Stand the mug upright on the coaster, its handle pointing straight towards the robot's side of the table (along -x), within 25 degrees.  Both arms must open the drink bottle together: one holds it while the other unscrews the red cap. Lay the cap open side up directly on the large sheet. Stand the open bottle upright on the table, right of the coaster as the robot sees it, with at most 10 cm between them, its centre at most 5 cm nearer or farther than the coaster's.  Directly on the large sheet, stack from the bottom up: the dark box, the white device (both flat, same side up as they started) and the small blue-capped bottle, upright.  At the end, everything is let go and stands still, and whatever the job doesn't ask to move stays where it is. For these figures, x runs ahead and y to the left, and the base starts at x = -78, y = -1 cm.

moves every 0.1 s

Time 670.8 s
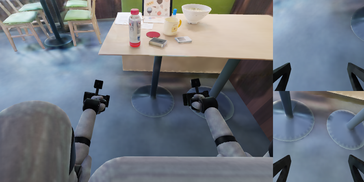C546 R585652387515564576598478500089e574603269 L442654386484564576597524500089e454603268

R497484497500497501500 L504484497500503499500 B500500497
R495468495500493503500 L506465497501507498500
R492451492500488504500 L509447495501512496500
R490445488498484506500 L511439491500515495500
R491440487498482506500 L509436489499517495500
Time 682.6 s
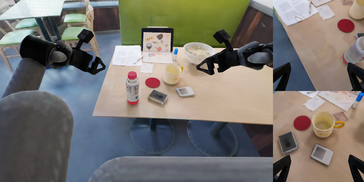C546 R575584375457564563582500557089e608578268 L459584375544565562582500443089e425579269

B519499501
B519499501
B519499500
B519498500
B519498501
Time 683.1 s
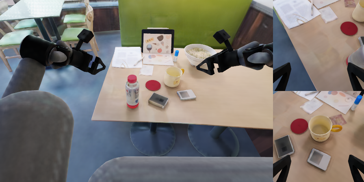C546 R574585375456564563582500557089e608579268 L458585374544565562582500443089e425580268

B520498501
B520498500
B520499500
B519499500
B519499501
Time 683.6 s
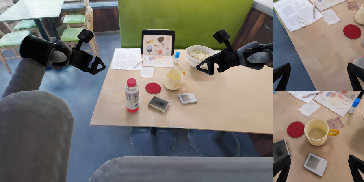C545 R572584378456564562581500558089e607578272 L456584376543565563583500444089e424578270

B519499501
B519498500
B519498500
B519498501
B519499501
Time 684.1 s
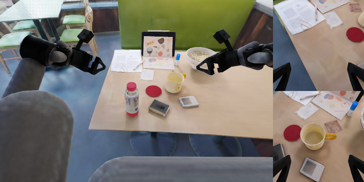C545 R574584374457564563582500557089e606578267 L458584374544565562582500443089e424578268

B519499501
B519499500
B519499500
B520498500
B520498501
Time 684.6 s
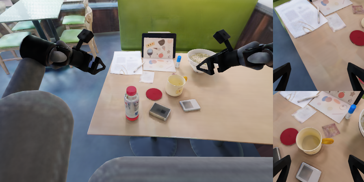C546 R572585378457564563582500557089e605580271 L456585378544565562582500443089e423580272

B520498501
B519498500
B519499500
B519499501
B519499501
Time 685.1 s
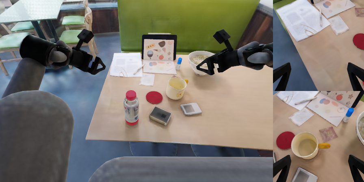C546 R573584375456564563582500557089e607579269 L457584375543565563582500443089e424579269

B519499500
B519498500
B519498501
B519498501
B520498500
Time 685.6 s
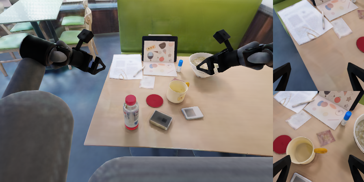C546 R574585374457564564583500556089e605579267 L458585375544565562581500442089e423579270

B520499500
B520499501
B519499501
B519499500
B519499500
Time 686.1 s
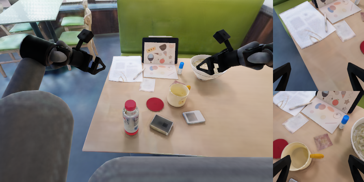C546 R571584374457564563582500557089e604579268 L455585374544565562582500443089e422579269

B519498500
B519498500
B519498501
B519498501
B520499500
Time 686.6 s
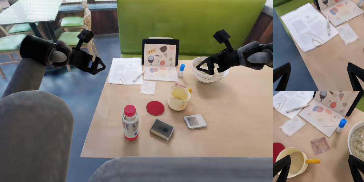C545 R576585375457564563582500557089e609579269 L460585375544565562582500443089e426579270

B520499500
B520499501
B519499501
B519499500
B519498500
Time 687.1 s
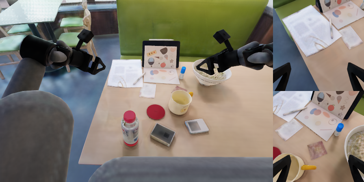C546 R575584376456564563582500557089e608579270 L459584376544565562582500443089e426579270

B519498501
B519498501
B519498500
B519499500
B519499501
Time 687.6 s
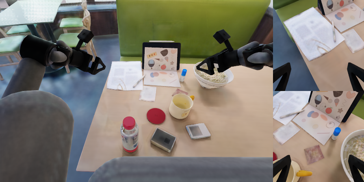C545 R572585377456564562581500558089e606580271 L456585375543565563583500444089e424580269

B519499501
B519499500
B520499500
B520498500
B520498500
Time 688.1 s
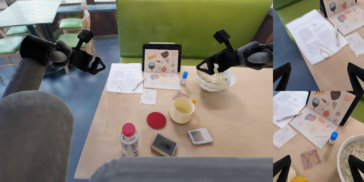C547 R573588373457564563583500556089e605582267 L457588374544565562581500442089e423582269

B519498501
B519498501
B519499500
B519499500
B519499501
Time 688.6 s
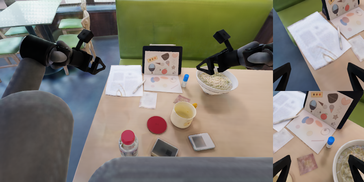C546 R578585373457564563582500557089e610579266 L462585373544565562582500443089e428579268

B519499501
B519499500
B520498500
B520498501
B520498501
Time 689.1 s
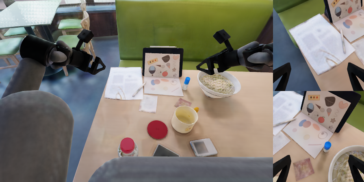C545 R574585374457564564583500556089e606580267 L458585376545565562581500442089e423580270

B519498500
B519499500
B514499500
B509499500
hold
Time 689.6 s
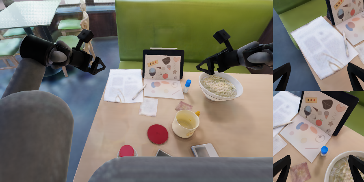C547 R574587372456564563582500557089e608582266 L458588372543565563582500443089e425581266

hold
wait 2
L513504492497508502500
L525508484494516505500
L543514476491523509500
L553512475492527512500
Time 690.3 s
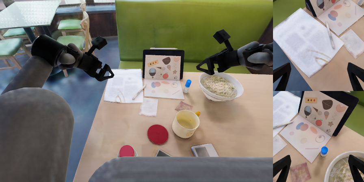C547 R574587372456564563582500557089e608582266 L469593365551572547570497429089e421576266

L558513470493528513500
L552511469495525513500
L549511465497525513500e501464520
L548512462498524512500e506468520
L543512457499523511500
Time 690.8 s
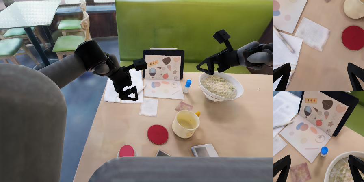C547 R574587372456564563582500557089e608582266 L500605343547588510525497403089e421559277

L541512455501523510500
L539513449501524509500
L534514447501523509500
L528513444502522508500
L525513442503522507500e514481513
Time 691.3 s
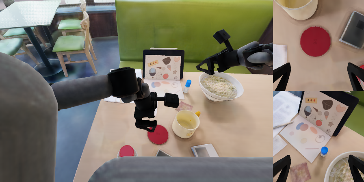C547 R574587372456564563582500557089e608582266 L518615313532594492484497401089e428553283

L519514440504523507500e515478514
L516513443505524507500
L514510455505521506500
L515507467505519505500
L509502487505510503500
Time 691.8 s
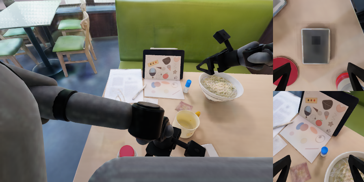C547 R574587372456564563582500557089e608582266 L526621287520597486450498413089e436548290

L503500499503503501500e508492506
L497500507e501493502
L496501504
L497501501
L498501501
L498501501
hold
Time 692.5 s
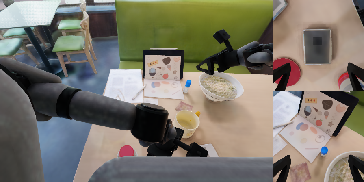C547 R574587372456564563582500557089e608582266 L527621287519598489448500415089e438547292

hold
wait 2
L501514501
L503529503500499500500
L506538500
L511538496
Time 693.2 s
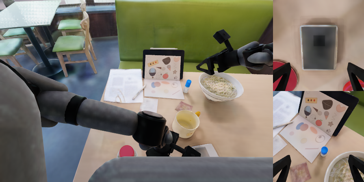C547 R574587372456564563582500557089e608582266 L526633289517598489449499414089e440552292

L510529495
L509520496
L508512498
L506510498
L505504498500500499460
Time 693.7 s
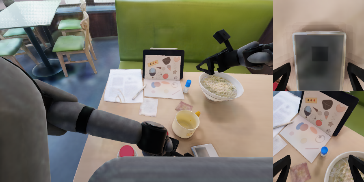C547 R574587372456564563582500557089e608582266 L528642288517598489449499414082e443559292

L504500498500500499460
L504499499500500499460
L503499499500500499460
L503498500500500499460
L503499499500500500460e503498502
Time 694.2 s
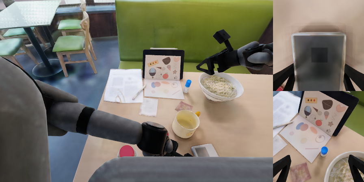C547 R574587372456564563582500557089e608582266 L528642288518598489449499414069e443559292

L503499499
L502499500
hold
hold
L499488500
L499476500
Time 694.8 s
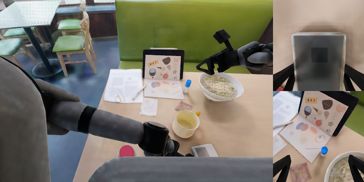C547 R574587372456564563582500557089e608582266 L529640287518598489449499414069e443558292

L496469507
L494468514501498500490
L481476534501496500490
L472482548500496500490
L465489559501495501490
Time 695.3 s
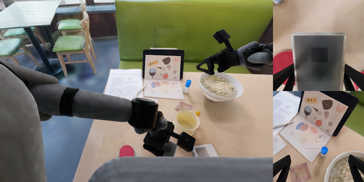C547 R574587372456564563582500557089e608582266 L523628301520597490452500412069e436547290

L462494561501494502490
L464496558500494501490
L465496559500494500490
L465498560500493500490
L466499558500493501490
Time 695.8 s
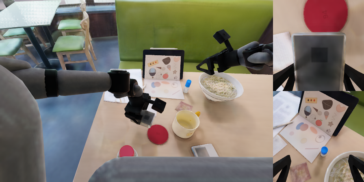C547 R574587372456564563582500557089e608582266 L505627333520598493462501407069e431541287

L467500557499492500490
L469502555499492500490
L472503555499492499490
L474504555500492499490
L474507554500491499490
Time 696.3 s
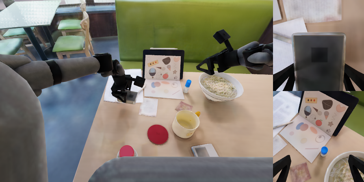C547 R574587372456564563582500557089e608582266 L487628362521598496478501402069e435545292

L474510553500490500490
L483517539499492500490
L493521525499494499490
L502523509
L506520502
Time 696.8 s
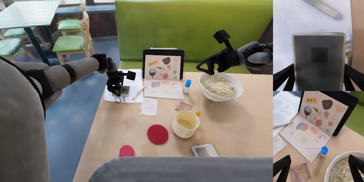C547 R574587372456564563582500557089e608582266 L479638377521598497491499400069e444553298

L504514501
L502508502
L502502503
L503499503
L502498503501501500518
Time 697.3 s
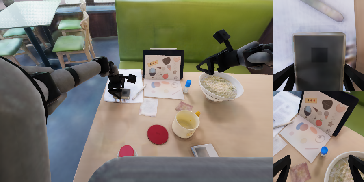C547 R574587372456564563582500557089e608582266 L480641377521598497490499400070e446555298

L501498502501501500518
L501498502501500500516
hold
hold
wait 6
L499487500
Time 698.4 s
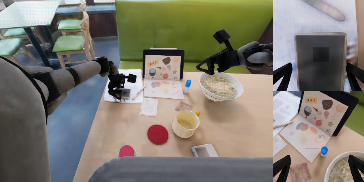C547 R574587372456564563582500557089e608582266 L480641377521598497490500401085e445554298

L498474500
L505464496
L511460492
L532466479501501500460
L548471469501501500460
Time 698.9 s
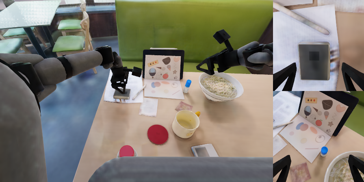C547 R574587372456564563582500557089e608582266 L488626371520598498490501401061e441547296

L557476464501501499471
L558478465501500499492
L558481465
L562482463500501500500
L565482463
